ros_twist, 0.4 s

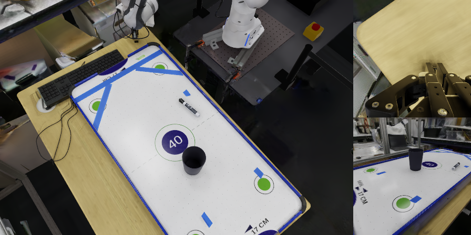R 347 -391 13, 1 -1 -100, 60 80 0, 11. Camera 905 574 1210, -30 -34 -89, -75 66 0

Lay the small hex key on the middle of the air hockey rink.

twist: {linear: {x: 0.010, y: 0.026, z: 0.148}, angular: {x: 0.00, y: 0.00, z: 0.16}}
gripper: {position: 0.000}
